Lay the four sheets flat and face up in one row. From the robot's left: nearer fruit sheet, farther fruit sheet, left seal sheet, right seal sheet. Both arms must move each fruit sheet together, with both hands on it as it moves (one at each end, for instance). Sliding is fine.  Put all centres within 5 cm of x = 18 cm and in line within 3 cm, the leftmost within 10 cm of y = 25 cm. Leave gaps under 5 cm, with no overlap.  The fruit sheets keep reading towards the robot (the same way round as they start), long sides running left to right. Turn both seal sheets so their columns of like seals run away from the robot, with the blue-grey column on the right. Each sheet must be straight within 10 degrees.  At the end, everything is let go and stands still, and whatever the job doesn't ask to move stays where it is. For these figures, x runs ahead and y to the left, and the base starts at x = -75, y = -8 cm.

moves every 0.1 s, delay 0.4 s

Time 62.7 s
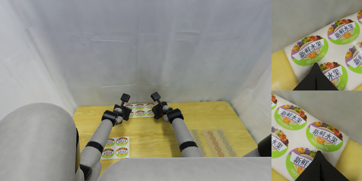C545 R527673379458569559581500558000e552605268 L487673376532570564590499457000e461602267

R517505473485494495500 L520504472484508499500
R516505473484494495500 L521503472482508498500
R517504473484496495500 L521503471483508498500
R517504473485496496500 L521503470484507498500
R515504475489497497500 L520502472488506498500
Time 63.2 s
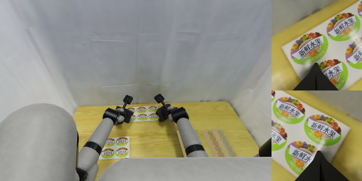C545 R532673370458578546579507561000e557607264 L490673368532579552587496451000e458601266

R513504477493498497500 L519502474492505498500
R509504482496499497500 L515502479495504498500
R506504485498499498500 L513502483497503498500
R503504489 L511502488498502498500
R502504492 L509502491499502498500
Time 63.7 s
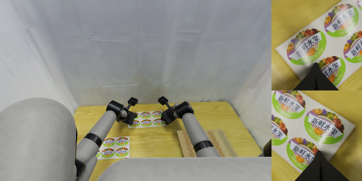C545 R539673360459588525576518562000e564606265 L496674358535589529583485446000e456598270

R501503494 L509502492499501498500
R501503494 L509502492499501498500
R501503494 L509502493498501498500
R501503494 L509502493498501498500
R501503494 L508502493
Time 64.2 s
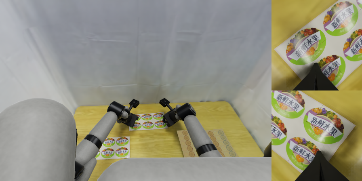C545 R541674357460589524576517562000e566606263 L497674355536590527581484444000e455598269

R500503495 L507502494
R500503496 L507501494
R500503496 L507502494
R500503496 L507501494
R500502497 L507501494
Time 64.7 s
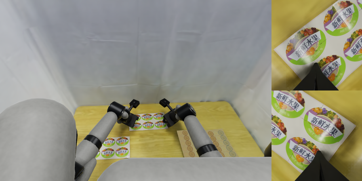C545 R541674356461589524576517563000e567606262 L498674355536590526581484444000e455598269

R500503496 L507501494
R500502497 L506502495
R500503497 L506502496
R500503497 L505501496
R500503497 L505501496
R500503497 L505501496
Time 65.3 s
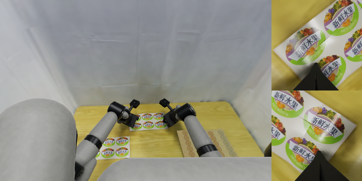C545 R541674356461589523576517563000e567607262 L498674354536590526581483444000e455598269

R500502497 L505501496
R500503497 L504501496
R500503497 L504501496
R500502497 L504501496
R500502497 L504501496
R500502497 L504501497
R500502497 L504501497
R500502497 L504501497
R500503497 L504501497
R500502497 L504501497
R504502495 L508502497500502499500
R508503494 L513502497500503499500
R511503482 L516502485499504499500
R511503470 L518502473499505499500
R509504461 L515503462499505499500
R506504459 L503503462
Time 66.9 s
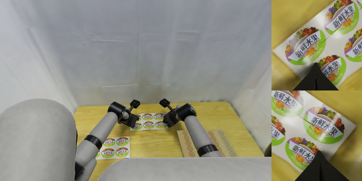C545 R541674356461589523576517563000e568607261 L499674354536589526581483443000e455599268

R503504458498501501500 L498503462499502501500
R502504458 L498503461499503501500
R502504459 L498503462499503501500
R503503460 L498503463500502502500
R503504466 L499503468500502502500
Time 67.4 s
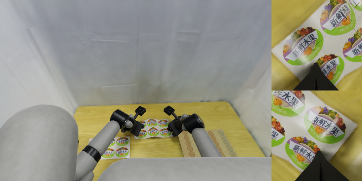C545 R546674341462589524576516563000e572609247 L506673341540589523576481438000e452601260

R503504471499501501500 L500503472499502501500
R502503480 L499503481
R502504485 L498503487
R501503492 L498502492
R500503495 L498502495
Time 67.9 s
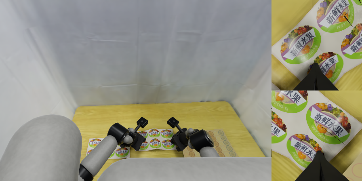C545 R547674324461589523576517563000e574609231 L507674324541589521573482435000e447601249

R500503497 L498502497
R500503497e504499500 L497502497
R500503497 L497502497
R500503497 L497502498
R500503497 L497502498
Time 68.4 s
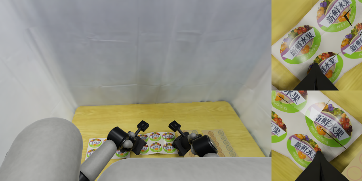C545 R548674320461589523576517563000e574608227 L508674321541589521573482434000e446601246

R500503497 L497502498
R500503497 L497502498
R500503497 L497502498
R500503497 L497502498
R500503497 L497502498
R500503497 L497502498
R500496497 L497495498
R500489497 L497488498
R500480502499501500514 L498480503501501501514
R498471511502500501509 L498472514503500501509
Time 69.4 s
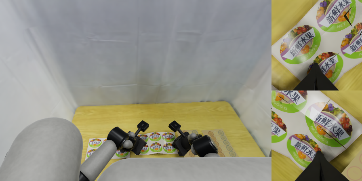C545 R548674320461589524576517563000e575608227 L508674321541589521573481434000e446601246

R496462523504499501535 L499463526504500500535
R498458531504499501527 L498459534505500500527
R497464528505499501525 L497464534506499500524
R498472522505499500511 L501471526506499499510
R496484512503499501506 L501482517504500499506
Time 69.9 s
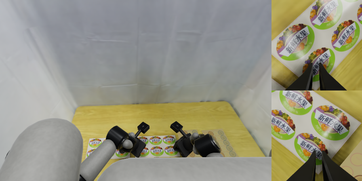C545 R549669317462591519577520560014e578607227 L508670316541590514572478435015e445600245

R496488511503499501500 L500487514504500499500e497496508
R496489511504499501500 L500489513504500499500
R496489511504499501500 L498489515505499501500
R496490510503499501500 L498490515505499501500
R497490510504500501500 L498490514504500501500
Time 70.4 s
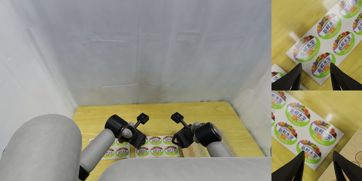C545 R549661323462591520577519560044e582606233 L507661322541590516572479434044e444599249

R497491508503500501500 L499493511503500500500
R498495505 L499495507
R499497503 L500498503
R499498502 L499499502
L500499501
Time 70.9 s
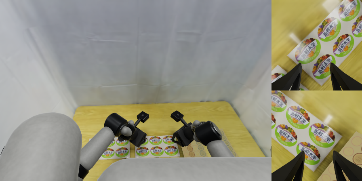C545 R549659324462590521577518561044e582606234 L507659324541590517572480434045e444599251

hold
hold
hold
hold
hold
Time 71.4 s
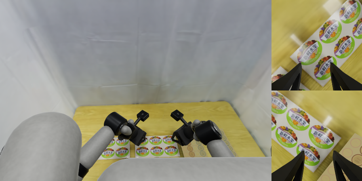C545 R549658325462590522577518561044e582606234 L507659325541589518572481434045e444598251

hold
hold
hold
hold
hold
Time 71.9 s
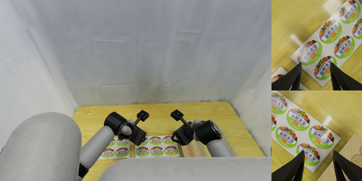C545 R549658325462590522577518561044e582606234 L507659325541589518572481434045e444598251

hold
hold
hold
hold
hold
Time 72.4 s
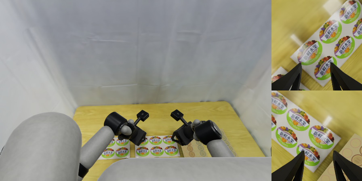C545 R549658325462590522577518561044e582606234 L507659325541589518572481434045e444598251

done
